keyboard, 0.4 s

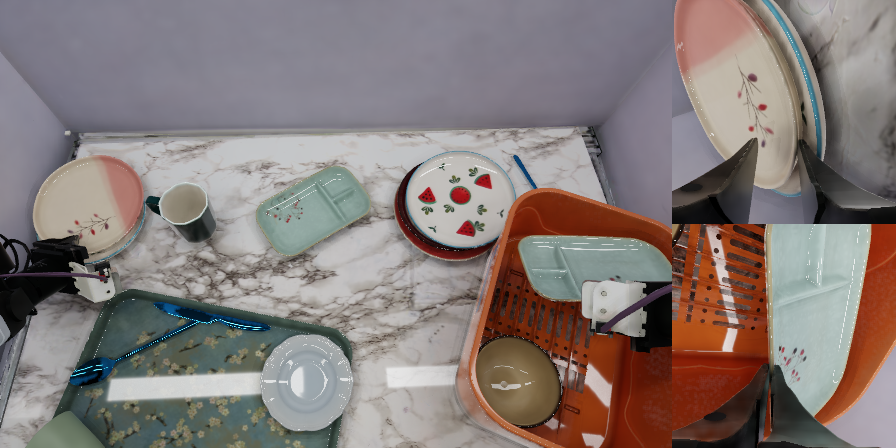R 391 580 174, -32 85 41, 4 -42 90, 3. L -474 738 324, 28 61 74, 4 77 -64, 32. Camera 772, 0 89 45, 100 0 0

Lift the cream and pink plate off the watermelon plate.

R> a2 f31 s4 k1 x3 L> x1
